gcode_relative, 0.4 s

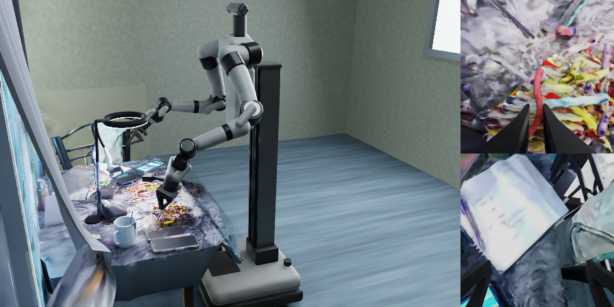R 526 -237 150, 73 -11 -67, 3 -98 20, 89. L 469 376 61, 30 -22 -93, -57 -82 1, 12. Base. Camera 696 1911 835, -29 -89 -34, -95 31 0

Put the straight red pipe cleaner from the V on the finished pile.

T2 G91 G1 X-2.4 Y-3.4 Z10.9 A0.4 B0.4 C0.1 S13.2
